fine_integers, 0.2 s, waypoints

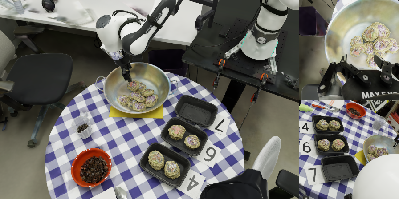R 399 -514 126, -19 16 -97, 84 54 -8, 81. Camera 1042 -60 958, -53 -28 -80, -47 88 0
39912,-51373,12583,-13919,-25345,-708,8128

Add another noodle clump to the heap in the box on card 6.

40670,-51884,10863,-16596,-23270,-192,8197
